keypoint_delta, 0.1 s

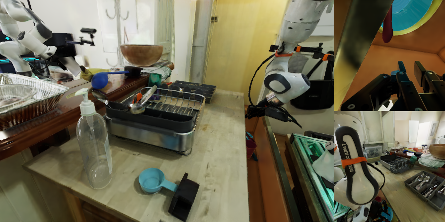R 513 455 868, -34 82 47, -94 -32 -11, 21. Camera 387, 1 45 90, 100 -3 0

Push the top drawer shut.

R514474499484502487503507487
